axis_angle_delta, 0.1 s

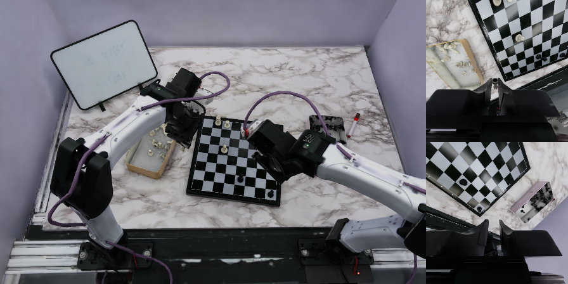R 193 -149 146, 45 3 -89, 63 -72 30, 29. L 289 108 124, 21 -25 -95, -51 -85 11, 17. Camera -169 45 953, 48 -1 -88, -2 -100 1

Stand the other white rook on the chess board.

right position: -1.7 3.1 1.7; rotation: -0.74 -0.57 0.35 13.4; gripper: 2.8
left position: -1.7 -4.3 -0.4; rotation: -0.10 0.93 0.35 15.0; gripper: 0.0
